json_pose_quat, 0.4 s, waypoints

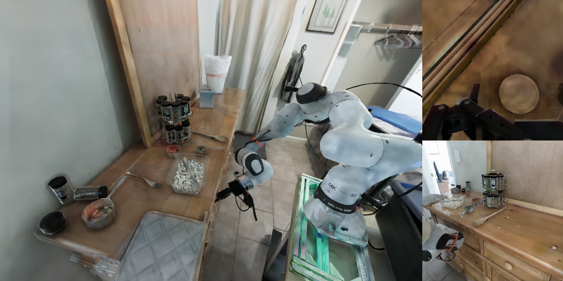R 454 101 101, 59 71 -39, -14 57 81, 88. Camera 238 599 817, 37 -75 -55, -88 -47 6
{"arm": {"position": [0.454, 0.101, 0.101], "rotation": [0.308, 0.084, 0.831, 0.456], "gripper": 0.088}}

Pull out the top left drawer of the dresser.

{"arm": {"position": [0.453, 0.097, 0.104], "rotation": [0.309, 0.084, 0.832, 0.454]}}
